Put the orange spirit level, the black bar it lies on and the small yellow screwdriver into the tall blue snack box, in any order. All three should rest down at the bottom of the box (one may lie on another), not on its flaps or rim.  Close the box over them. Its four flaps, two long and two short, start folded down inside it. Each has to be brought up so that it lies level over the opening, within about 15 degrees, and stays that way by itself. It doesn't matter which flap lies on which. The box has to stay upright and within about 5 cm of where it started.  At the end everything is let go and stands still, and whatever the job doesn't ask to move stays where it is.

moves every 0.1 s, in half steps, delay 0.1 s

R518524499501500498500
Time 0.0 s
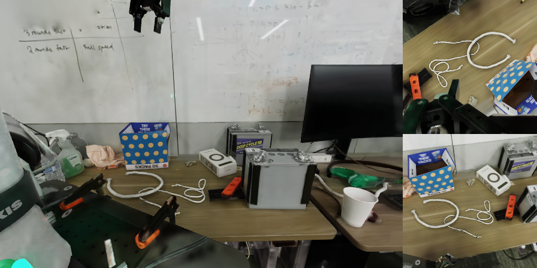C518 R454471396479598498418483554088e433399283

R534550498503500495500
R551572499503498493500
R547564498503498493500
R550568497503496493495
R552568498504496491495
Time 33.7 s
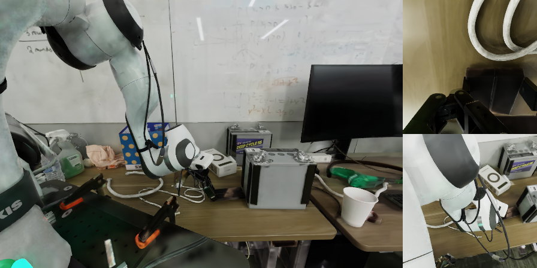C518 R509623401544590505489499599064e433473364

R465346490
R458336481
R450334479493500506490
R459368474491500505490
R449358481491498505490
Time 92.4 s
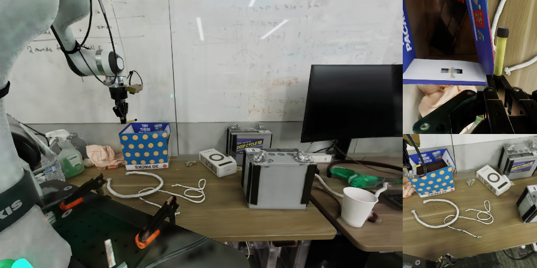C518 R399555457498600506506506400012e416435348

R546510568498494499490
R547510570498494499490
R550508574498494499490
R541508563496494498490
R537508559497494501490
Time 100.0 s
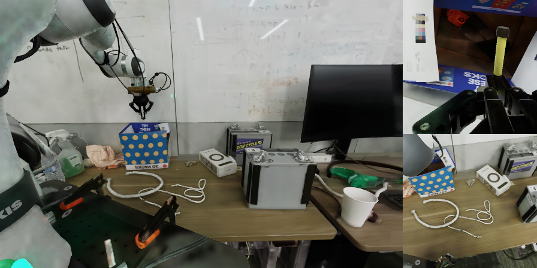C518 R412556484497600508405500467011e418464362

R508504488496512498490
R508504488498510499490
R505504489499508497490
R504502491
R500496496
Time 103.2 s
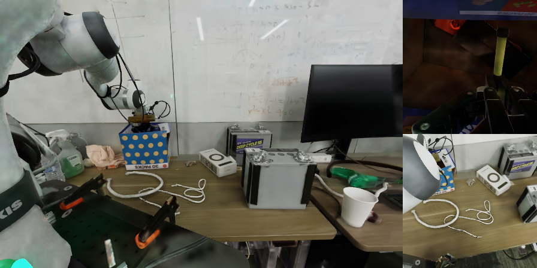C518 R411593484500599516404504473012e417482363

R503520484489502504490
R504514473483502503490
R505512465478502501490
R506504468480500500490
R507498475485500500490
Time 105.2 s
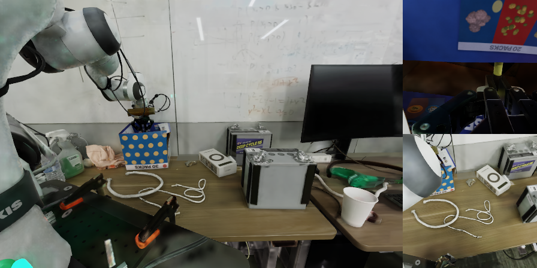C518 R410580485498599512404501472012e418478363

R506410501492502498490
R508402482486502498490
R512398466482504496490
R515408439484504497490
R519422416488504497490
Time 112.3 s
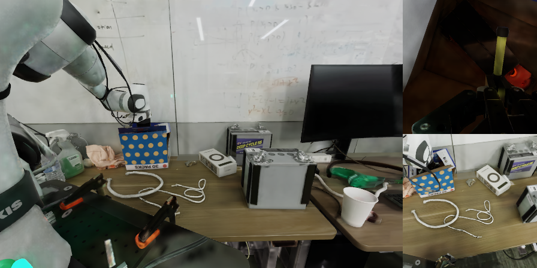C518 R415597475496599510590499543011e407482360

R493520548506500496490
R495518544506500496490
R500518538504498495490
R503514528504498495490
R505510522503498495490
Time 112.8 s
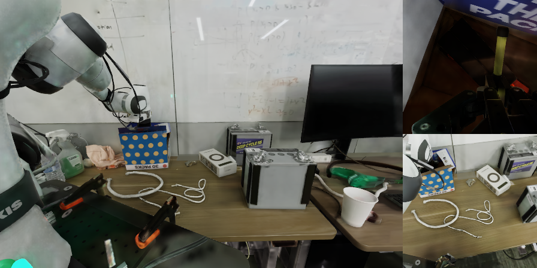C518 R413597482494599514590499543011e411488361

R504504515501498494490
R504498511499498493490
R506494507500498491490
R506492505500498491490e510502502
R505492504500498491490
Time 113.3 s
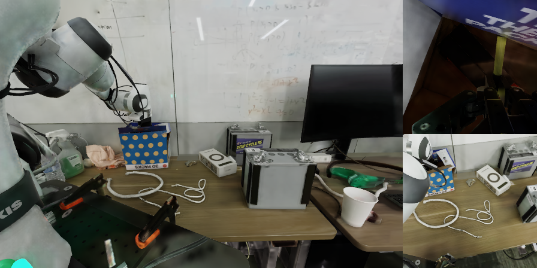C518 R413595483495599514590499543012e414490362

R503492503
R503492503
R502494501
R502496501
R502496501
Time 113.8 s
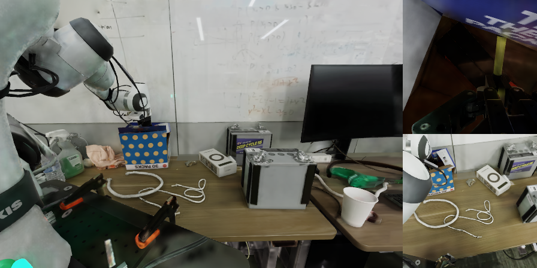C518 R413595483497599513590497544012e414490362

R502496501
R502496501
R502496501
R501496503
hold
hold
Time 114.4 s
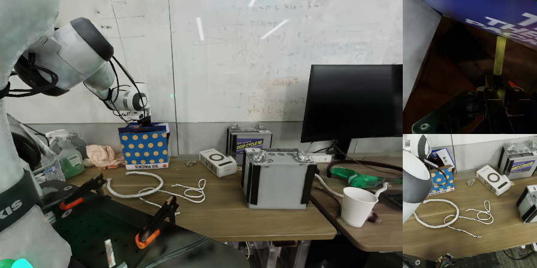C518 R414594483498599513590496544012e414489362

hold
R501498498
R501496494
R502496490
R502496486
R502496481
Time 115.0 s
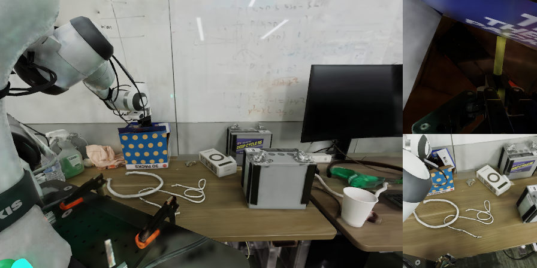C518 R414594484497599514590497543012e414488362

R501496478
R502496477502498501490
R503498475
R503498475504496502490
R503498475505496503490
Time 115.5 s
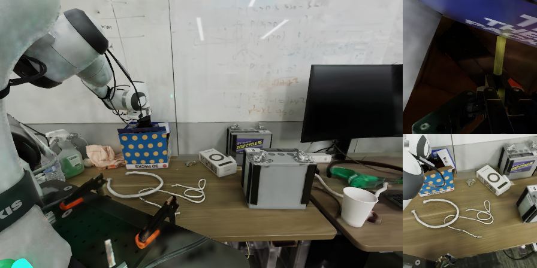C518 R414593482498599515591496542012e411484362

R503494475506496501490
R503492475506496501490
R502492477
R502492481
R500494485
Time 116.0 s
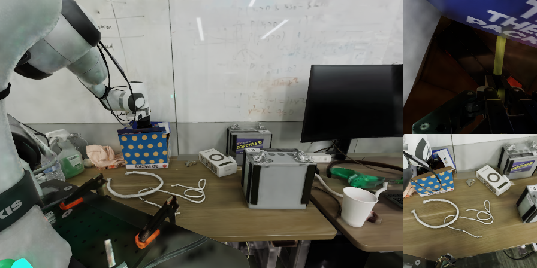C518 R414593480498598518590494542012e408479361

R502496490
R502496492
R503496495
R503496495
R502496496
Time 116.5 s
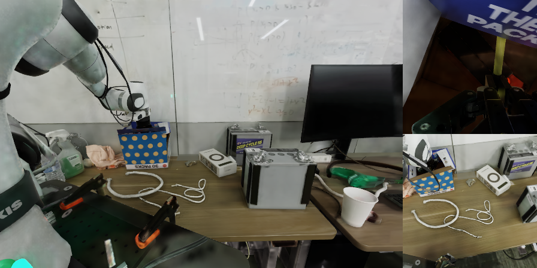C518 R414592479497598518590495543012e407478360

R503498497
R504502495
R505506498
R505508498
R502506501
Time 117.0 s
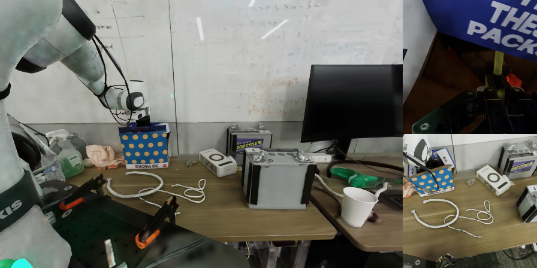C518 R414591478497598518590495544012e406476360

R502506501
R501506503
R501504503
R503498495
R503490488496500500490
R504478478492500498490
R504464469489500499490
R501448459485500500490
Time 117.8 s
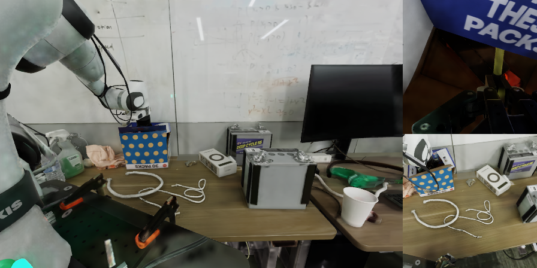C518 R416591477498599517590494544012e405474359

R502436453482502501490
R503422451484502501490
R505414452485500500490
R503402460491500500490
R500392467
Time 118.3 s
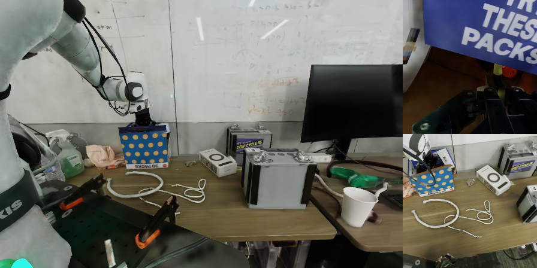C518 R416579473499599512590496544011e403466357

R494390489503500503490
R492392507511500505490
R487408532517500506490
R486428549520498505490
R489454543516498503490
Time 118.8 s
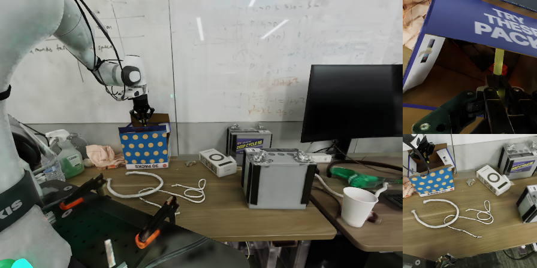C518 R415561477497598519590494543011e402456354

R487478547515498505490
R485494552515500505490
R484500550514500504490
R494502537504488500490
R505502522495476496490
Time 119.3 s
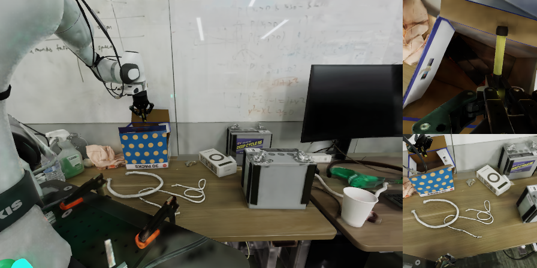C518 R414558482496596526590492543011e403455354

R512502512491468491490
R517500506485462489490
R517498501484462488490
R517498501484464488490
R514500504487470490490
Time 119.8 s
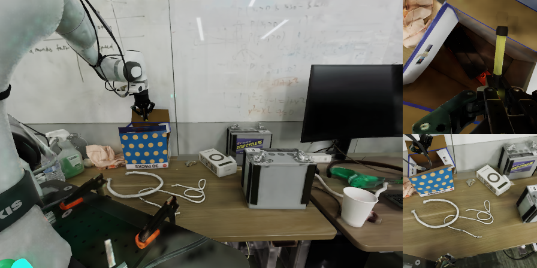C518 R416557481497598519579490561011e405456356

R514502502487470490490
R515502500485470489490
R513504501487474490490
R510502507491436487490
R509504509494396484490
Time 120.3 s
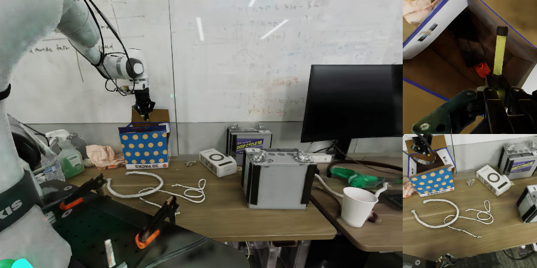C518 R418557480500599512564490576011e407458357

R507504510495364482490
R507502510496350480490
R507496510497392488490
R504490511499436493490
R502486510499470497490
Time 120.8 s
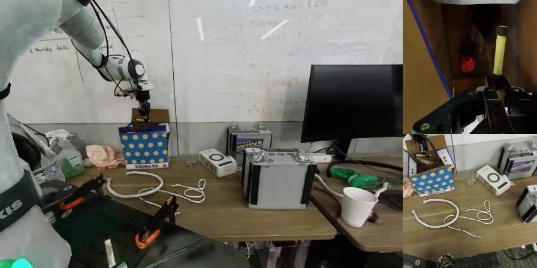C518 R418559480502599510496490599012e410458358

R502486510501486498490
R503486508500494500490
R503488508
R504490506
R503492503
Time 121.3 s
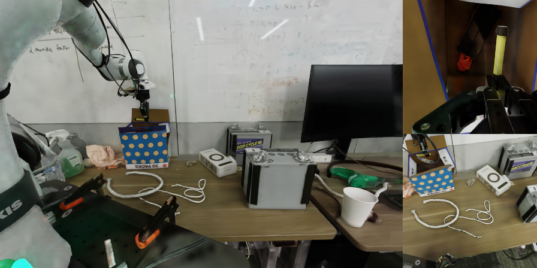C518 R418558481502599511489489599011e411458358

hold
hold
R498502495
R498504495
R500502496
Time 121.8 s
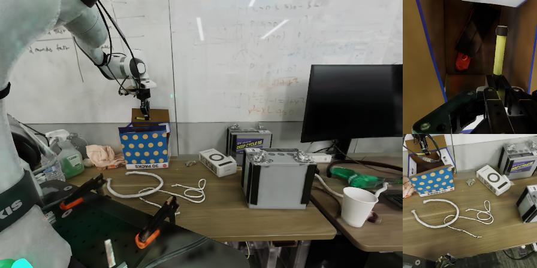C518 R419557481501599511489489599011e412458359

hold
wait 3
R503530499498498499490
R504560500495496497490
R507588499493492497490
R509610504493490497490
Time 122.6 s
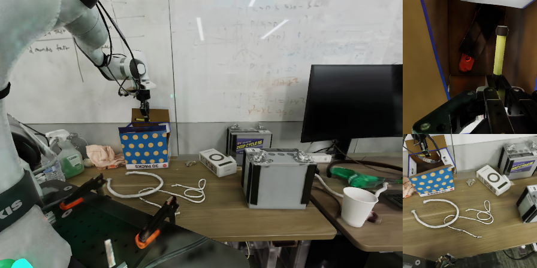C518 R418561479501600508489492599011e413461360

R511618510494488495490
R511618514493488497490
R494612517497490505490
R478608519501492516490
R465604519506494525490
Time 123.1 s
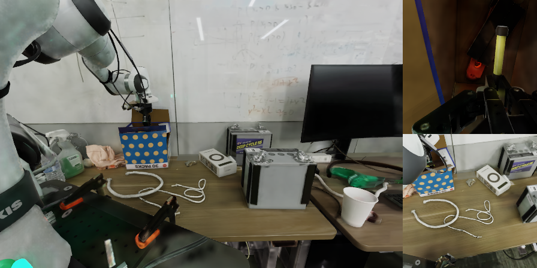C518 R419581478501600502485498599011e416474363

R467580520506494525490
R468574527512496526490
R467574529518498528490
R457564522515498525490
R453554511511498518490
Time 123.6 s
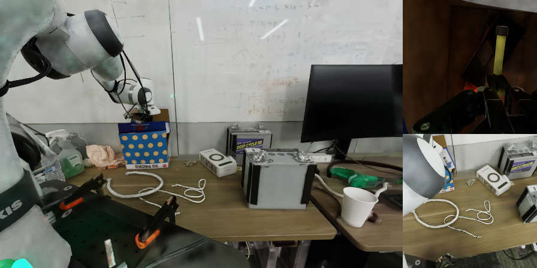C518 R413592479486599506485492599011e420483364

R451530506506498511490
R446510506504498506490
R458496505
R469492501499500502490
R484486497e498498499
